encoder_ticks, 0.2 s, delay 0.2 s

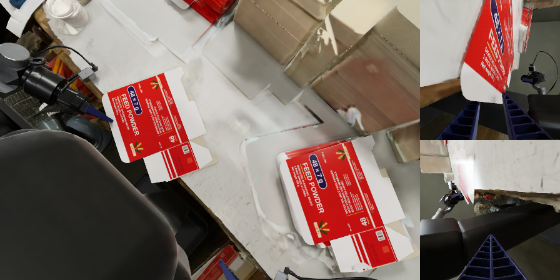R joints 48 -45 -24 -116 -119 88 -110, 56 -238 64, 15 87 -47, -8 -46 -88, 0. L joints 34 57 0 -87 139 77 130, 118 272 3, 30 -89 -35, 11 -33 94, 36. Camera 193 -70 739, 11 10 -99, 68 -74 0
2594,1533,1774,728,694,3044,798,0,2430,2693,2043,1053,3628,2920,3530,36

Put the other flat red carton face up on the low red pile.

2594,1533,1774,728,694,3044,798,0,2433,2691,2042,1038,3625,2910,3524,36
